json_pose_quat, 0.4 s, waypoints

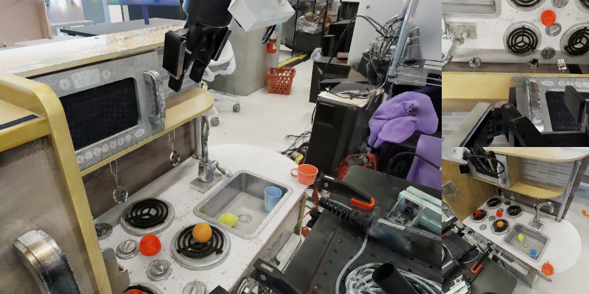R 584 29 370, 38 4 -93, -11 99 0, 56. Camera 223 405 524, 53 -70 -48, -80 -61 0
{"arm": {"position": [0.584, 0.029, 0.370], "rotation": [0.193, -0.053, 0.980, 0.009], "gripper": 0.056}}

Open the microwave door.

{"arm": {"position": [0.649, 0.035, 0.356], "rotation": [0.190, -0.030, 0.981, 0.007]}}
